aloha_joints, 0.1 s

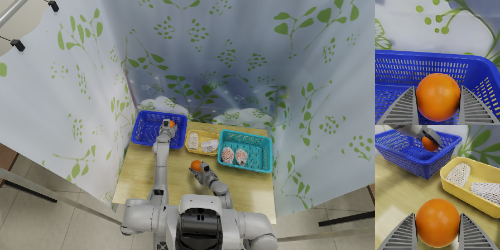R joints -84 -3 -29 -152 -40 -70 32, 371 -8 92, 63 37 -68, 50 -86 0, 82. L joints 42 -9 1 -112 12 71 -5, 663 196 91, 76 0 -65, 1 -100 2, 83. Camera -88 44 1333, 52 2 -85, 6 -100 2
[0.729, -0.152, 0.012, -1.952, 0.213, 1.231, -0.083, 0.69, -1.461, -0.046, -0.510, -2.646, -0.700, -1.223, 0.554, 0.68]

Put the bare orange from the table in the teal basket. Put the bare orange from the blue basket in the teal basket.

[0.774, -0.203, 0.069, -2.056, 0.231, 1.230, -0.041, 0.60, -1.456, -0.043, -0.429, -2.708, -0.688, -1.243, 0.608, 0.59]
